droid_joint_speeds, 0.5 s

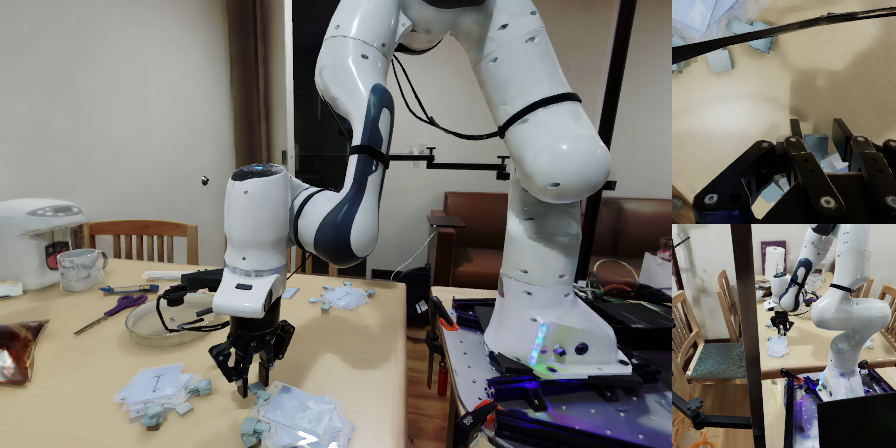R joints -13 26 27 -138 -48 161 -84, 462 161 40, 9 -4 -100, -62 -79 -3, 33. Camera 257 609 417, 16 -96 -23, -99 -16 1

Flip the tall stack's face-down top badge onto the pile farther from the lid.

[0.01, 0.00, -0.02, 0.00, -0.04, 0.01, 0.03, 0.99]
